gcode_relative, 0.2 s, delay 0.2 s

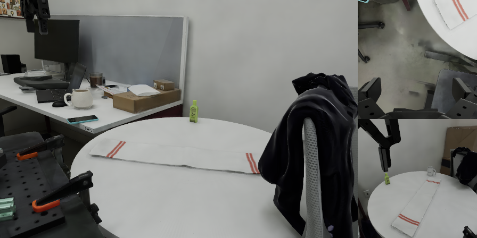R 441 3 413, 2 1 -100, -71 -70 -2, 85. Camera -388 -354 423, 94 -11 -33, -10 -99 6

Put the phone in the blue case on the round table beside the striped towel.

G91 G1 X43.1 Y-1.6 Z-31.3 A0.0 B-0.1 C-1.7 S84.9
